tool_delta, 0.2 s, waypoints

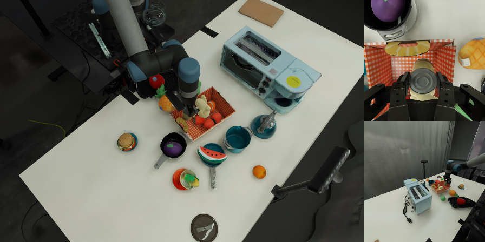R 26 907 516, 0 100 0, -59 0 81, 39. Camera 1066, 0 89 45, 100 0 0

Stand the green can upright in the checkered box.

R501499532500499500461
